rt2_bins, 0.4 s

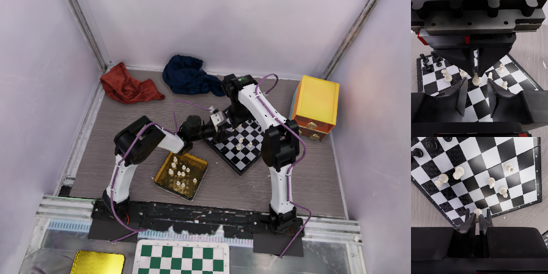R 366 -123 116, 9 -23 -97, -92 -40 1, 7. L 358 -110 94, 39 -92 -7, -92 -39 0, 35. Camera -195 -34 991, 49 3 -87, 8 -100 1

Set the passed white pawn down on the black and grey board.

0 128 128 128 128 128 128 255 128 128 127 129 129 128 167
